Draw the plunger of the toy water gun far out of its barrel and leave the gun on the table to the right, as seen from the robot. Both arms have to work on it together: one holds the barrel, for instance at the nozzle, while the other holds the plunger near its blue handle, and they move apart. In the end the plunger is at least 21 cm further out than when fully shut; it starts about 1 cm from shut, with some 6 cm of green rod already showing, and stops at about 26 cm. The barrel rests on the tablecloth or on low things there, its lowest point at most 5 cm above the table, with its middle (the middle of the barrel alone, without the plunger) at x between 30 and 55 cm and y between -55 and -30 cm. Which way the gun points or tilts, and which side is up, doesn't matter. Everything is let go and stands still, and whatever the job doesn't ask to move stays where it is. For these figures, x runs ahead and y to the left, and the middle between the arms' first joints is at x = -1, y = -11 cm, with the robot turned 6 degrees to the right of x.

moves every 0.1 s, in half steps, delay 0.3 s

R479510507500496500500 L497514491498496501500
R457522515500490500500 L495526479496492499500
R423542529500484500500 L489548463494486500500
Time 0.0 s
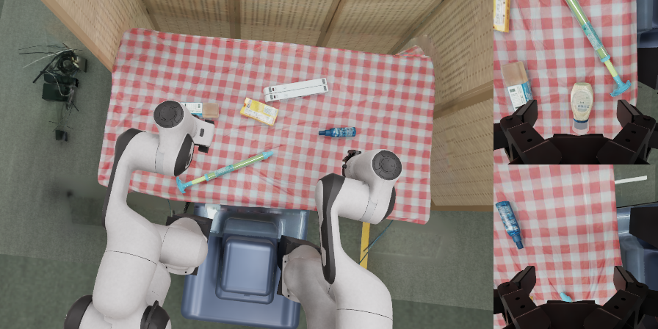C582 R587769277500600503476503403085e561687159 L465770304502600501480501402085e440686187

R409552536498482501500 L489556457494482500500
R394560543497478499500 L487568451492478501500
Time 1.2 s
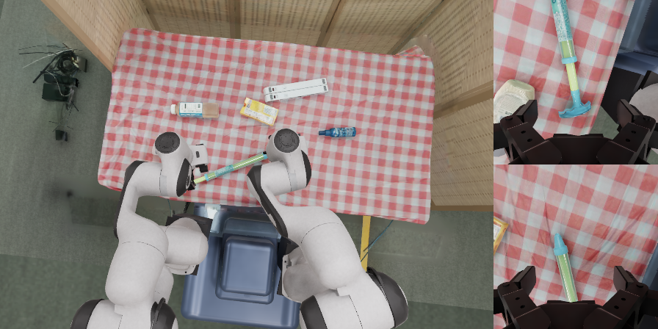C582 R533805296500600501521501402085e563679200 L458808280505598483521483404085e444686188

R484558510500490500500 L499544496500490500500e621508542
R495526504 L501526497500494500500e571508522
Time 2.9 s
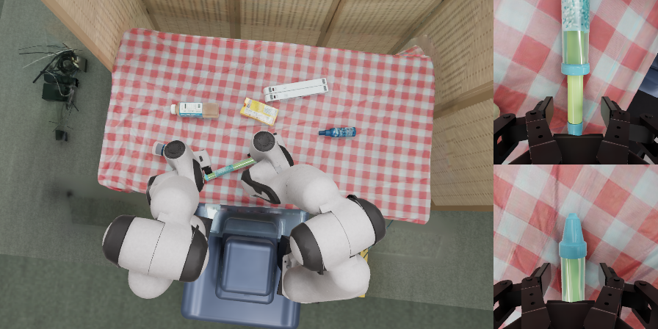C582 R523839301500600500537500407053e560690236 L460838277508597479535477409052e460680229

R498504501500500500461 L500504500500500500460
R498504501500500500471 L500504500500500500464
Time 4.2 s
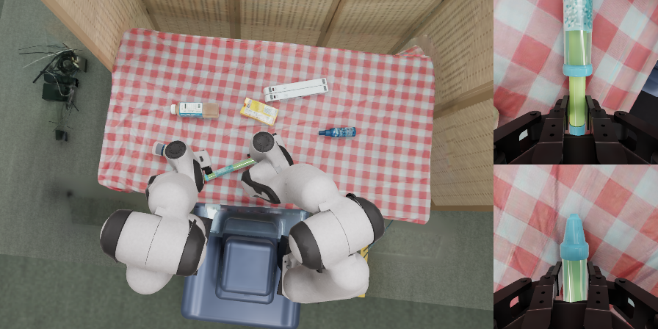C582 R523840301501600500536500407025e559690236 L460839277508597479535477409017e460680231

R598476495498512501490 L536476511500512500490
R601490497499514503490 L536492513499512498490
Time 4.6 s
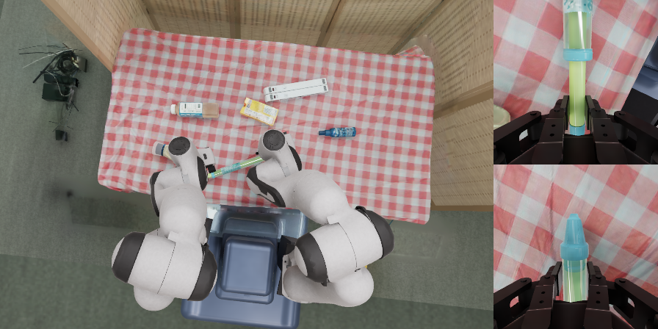C582 R533832302501600500531500405025e563686229 L464832279506597479530478407017e465680219

R603496498502510499490 L538502517500510500490
R603496498500510500490 L537502515498508501490
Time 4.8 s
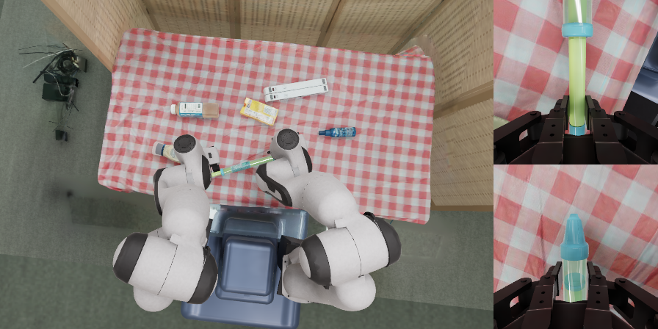C582 R543832301500600499526499403025e565685226 L468831281506597479525478406017e466680219

R603496498500508500490 L535502515498508501490
R605496497500508500490 L537500515501508502490
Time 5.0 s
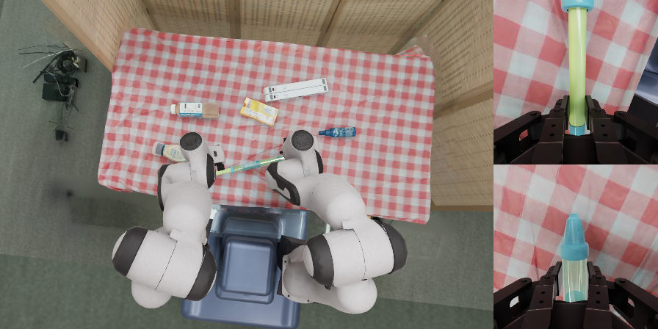C582 R554832301500600500522500402025e568684225 L472831283505598478521478405017e465680221

R603496498500508500490 L535500515500508500490
R603498498501508502490 L535500515501506502490
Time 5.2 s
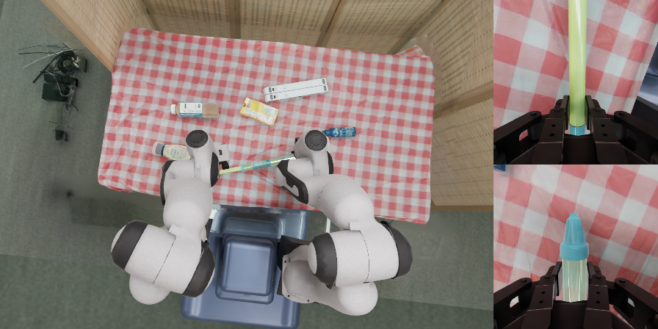C582 R565832301501600500518500402025e570684224 L476831284504597478518478404017e464680224

R604498500501508502490 L536502517500506500490
R604498500500506500490 L536502517500506500490
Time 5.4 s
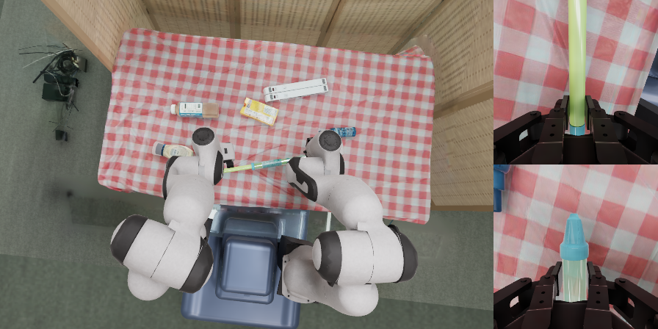C582 R576832300501600500515500401025e573684224 L480831286504597478515478404017e463680226

R604500500500506500490 L536504517498506501490
R602502500500506500490 L536504517
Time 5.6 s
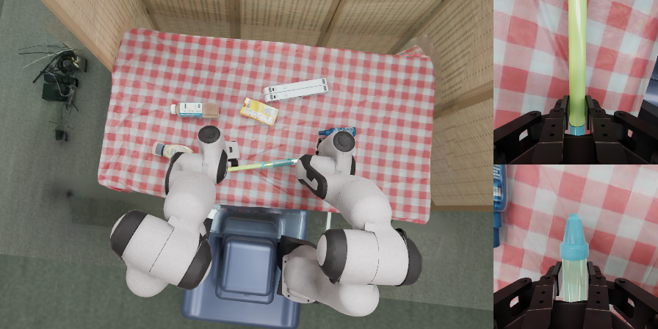C582 R586832300500600500512500401025e575684224 L484831287503598478512478403017e463680229

R596508500 L533508516498504501490
R587510499500504500490 L528510514500504500490
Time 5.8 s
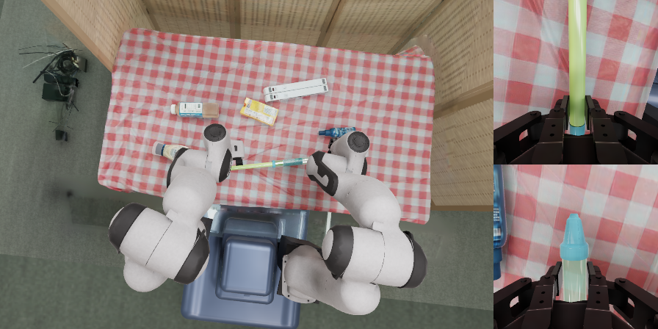C582 R597831300500600500510500400025e578684224 L488831289503598478509478403017e461680233

R562514502 L519514512
R547514501 L513516508
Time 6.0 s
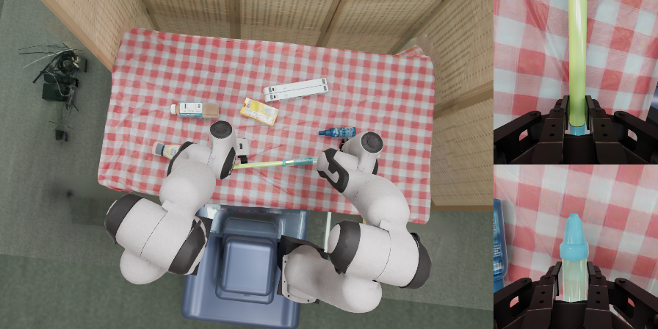C582 R608832300501600500508500400025e581685225 L492832291502597477507477403017e459681238

R520510502 L504510505
R506502500 L499504503
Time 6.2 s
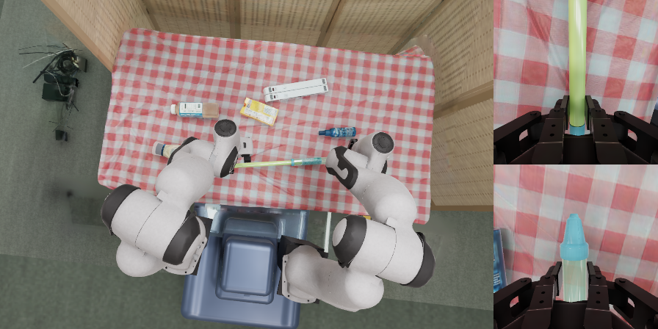C582 R616833299501600500506500400025e584687227 L495833292502597477506477403017e456681242

hold
hold
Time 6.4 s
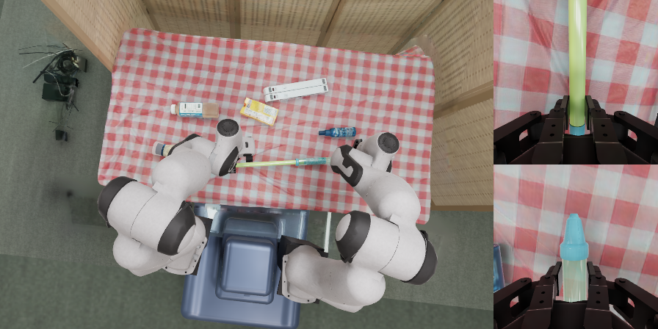C582 R619834300501600500506500400025e585688229 L496834293502597477505477403017e454682246

hold
R500508500 L498508501
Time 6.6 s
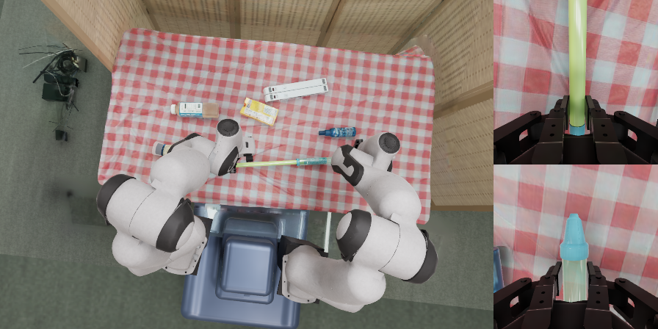C582 R620835300501600500506500400025e586688229 L496835293502597477505477403017e453683247

R499518498 L498518501
R499524498 L498522501
R502520499 L501520502
R503510501 L501510504
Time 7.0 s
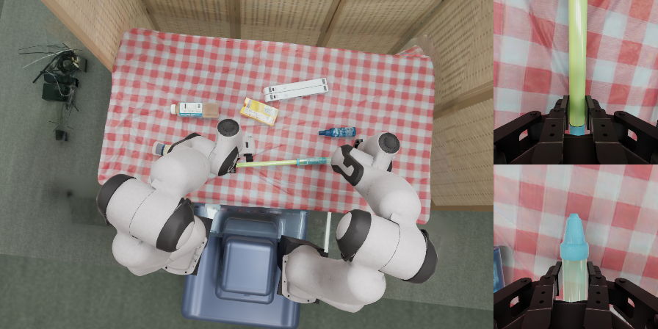C582 R620835300501600500506500400025e586688230 L496835293501597477506477403017e452683248

R503506501 L501506504
R502504499
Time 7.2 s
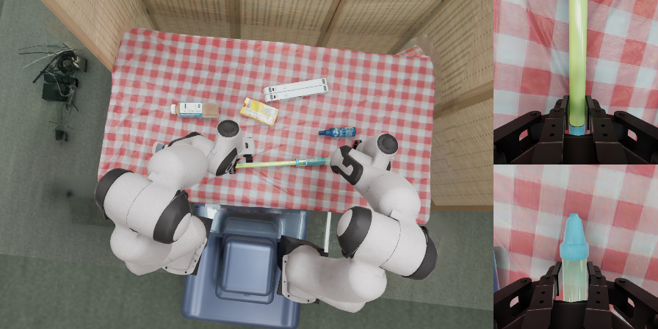C582 R620838299500600500506500400025e587689231 L496838292502597477506477403017e451684252

hold
hold
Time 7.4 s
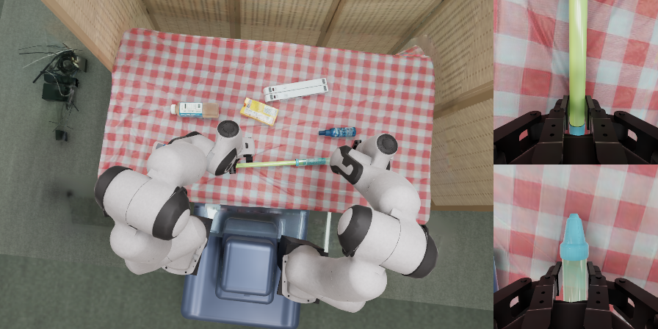C582 R620838300501600500506500400025e587689232 L496839293502597477506477403017e450685253

hold
R500502500500500500527 L501500502500500500536
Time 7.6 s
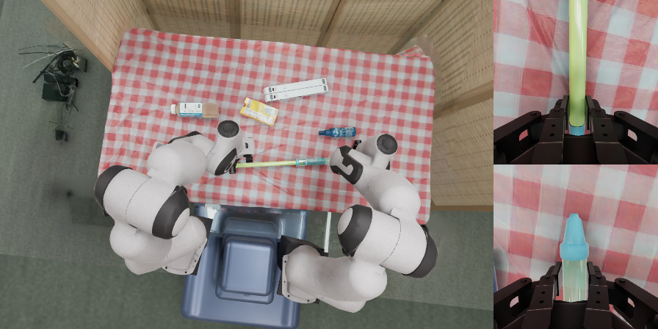C582 R620838300501600500506500400025e587690232 L496839293502597477506477403017e450685254

R500502500500500500527 L500500500500500500536
R499498498500500500527 L503496501500500500535
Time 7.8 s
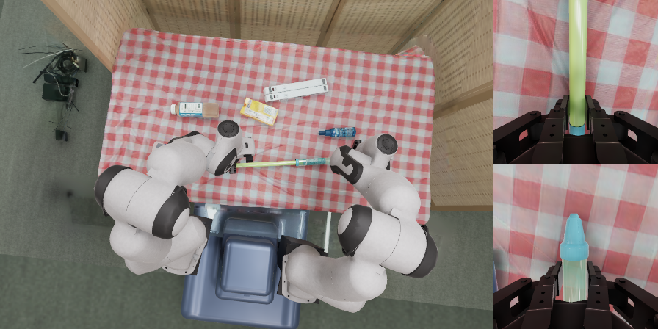C582 R620838300501600500506500400025e587690232 L496839293502597477506477403017e450685254

R498494501500502500518 L502496495500502500527
R496468501500502500509 L502468495500502500519
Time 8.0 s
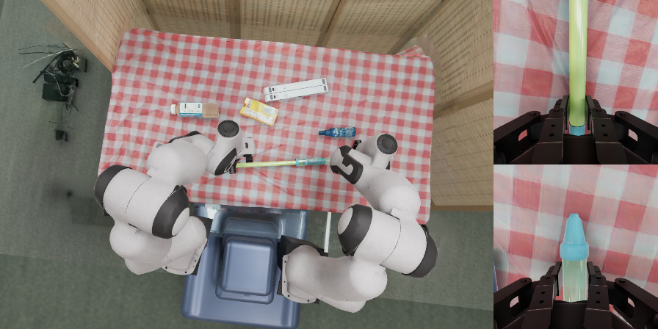C582 R620839300500600500506500400030e587690232 L496839293502597478506478403022e450685254

R494442500 L503442497500502500510
R494406500500502500533 L499408496499502503534
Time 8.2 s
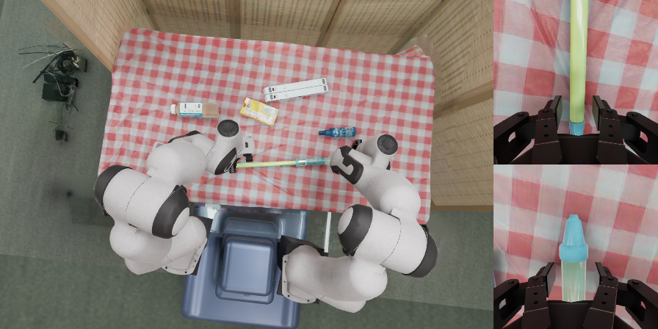C582 R620839299500600500507500400048e587690232 L496839293502597478506478403038e450685253

R493392498500502500533 L501394491499500503532
R495408498498502501529 L504406492497500499529
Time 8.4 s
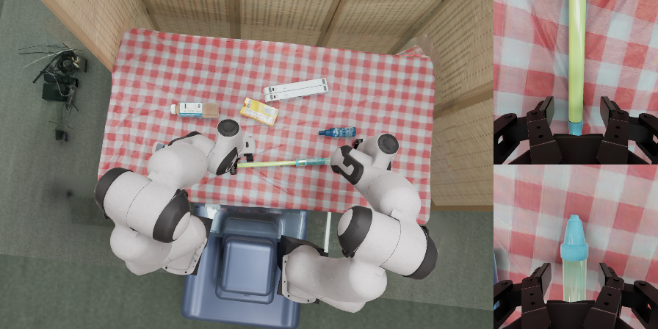C582 R620836300501600500507500400053e586688229 L496835294502598478506478403052e453683248

R495430498499502503519 L502428495499502498521
R496470501501502502510 L498474494497500497512
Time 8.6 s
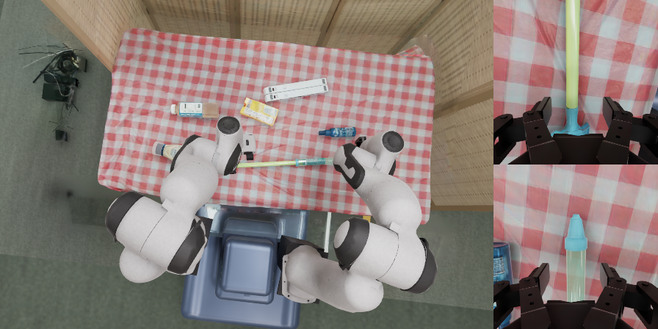C582 R620826300501600500507500400061e583685223 L496826294501598478506478403060e462681232

R496490501 L499494496
R496502499 L504504492
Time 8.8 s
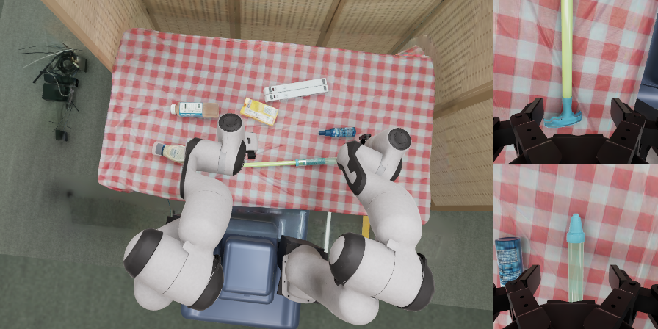C582 R620816299501600500506500400080e580682216 L497816293500598479506479402077e470682217

L502502495
L501502497
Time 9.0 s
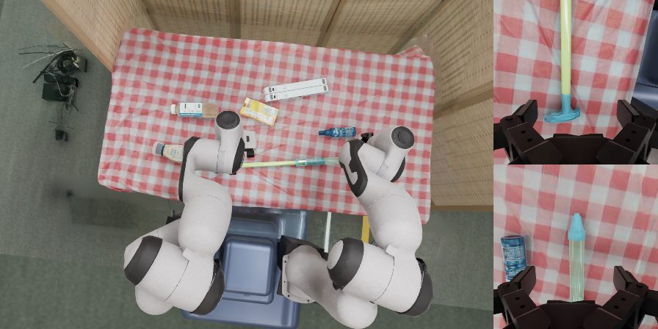C582 R620814300500600500506500400085e579681214 L496813294501598478506478403085e470682214

hold
hold
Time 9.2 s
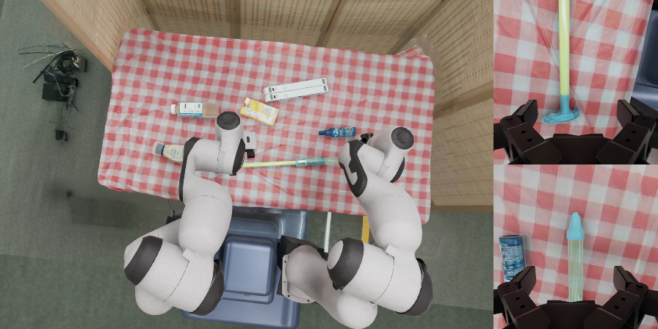C582 R620814299500600500506500400085e579681214 L496814293501598478506478403085e470682214

hold
hold
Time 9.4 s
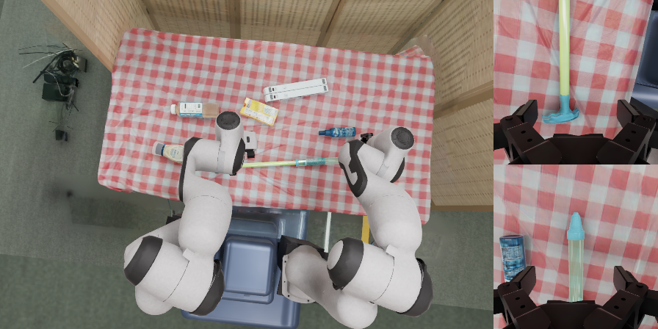C582 R620814299500600500506500400085e579681214 L496814293501598478506478403085e470682214

hold
hold
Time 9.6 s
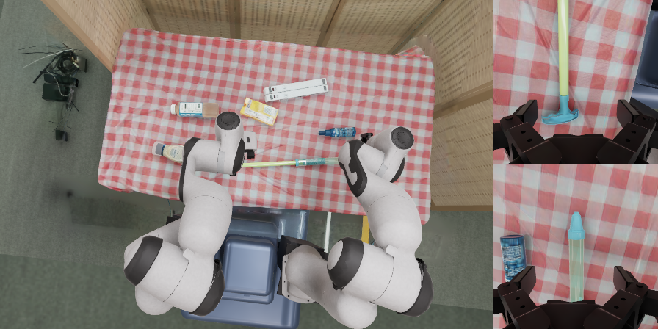C582 R619814300500600500506500400085e579681214 L496814293501597478506478403085e470682214

hold
hold
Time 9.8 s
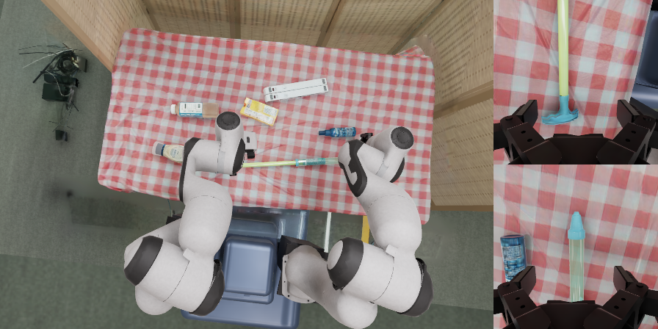C582 R619814300500600500506500400085e579681214 L496814293501597478506478403085e470682214

hold
hold
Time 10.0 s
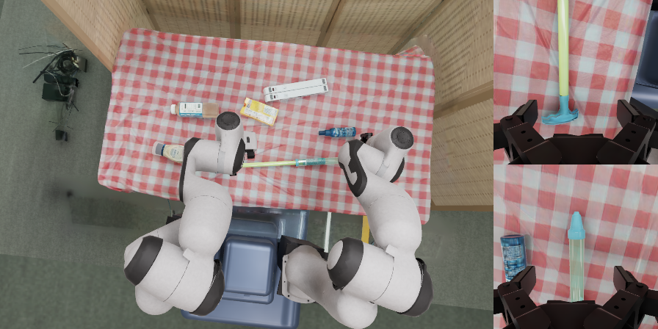C582 R619814300500600500506500400085e579681214 L496814293501597478506478403085e470682214

hold
hold
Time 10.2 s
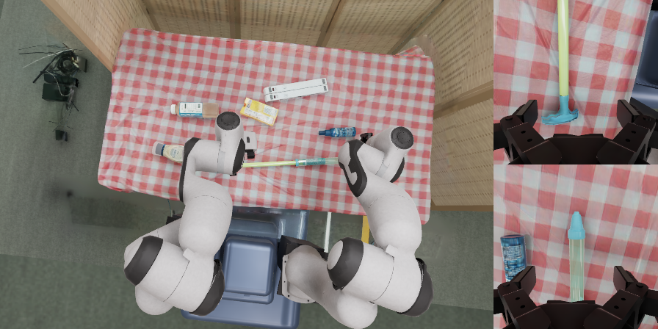C582 R619814300500600500506500400085e579681214 L496814293501597478506478403085e470682214

hold
hold
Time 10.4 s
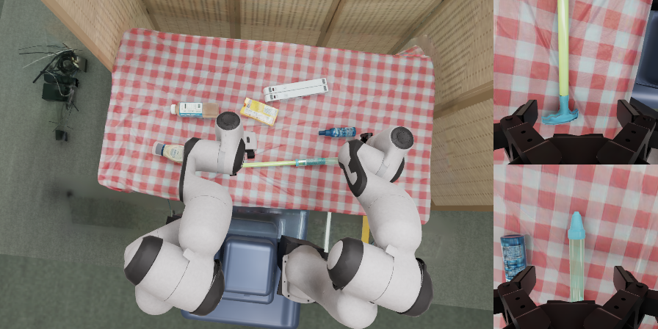C582 R619814300500600500506500400085e579681214 L496814293501597478506478403085e470682214

hold
hold
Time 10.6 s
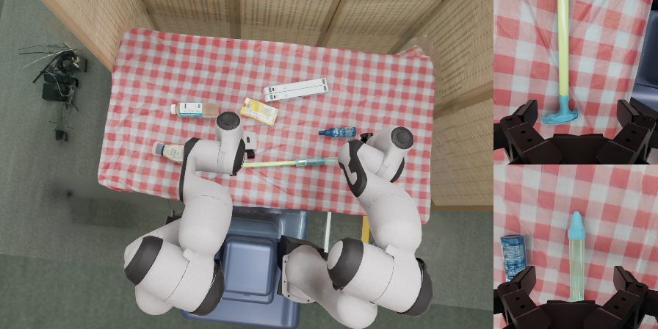C582 R619814300500600500506500400085e579681214 L496814293501597478506478403085e470682214

done
